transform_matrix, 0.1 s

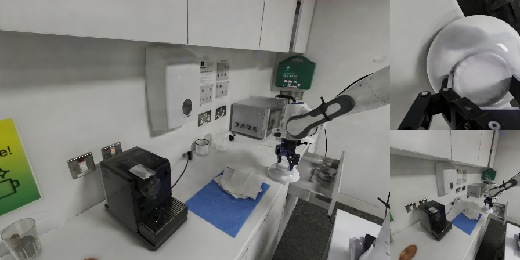R 183 429 62, 0 0 -100, -49 -87 0, 73. Camera -785 232 600, 71 60 -36, 65 -76 0
matrix: 0.872 -0.489 0.002 0.183 -0.489 -0.872 -0.005 0.429 0.004 0.003 -1.000 0.062; gripper: 0.073

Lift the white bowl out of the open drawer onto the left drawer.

matrix: 0.872 -0.489 0.000 0.183 -0.489 -0.872 -0.005 0.429 0.003 0.004 -1.000 0.046; gripper: 0.032
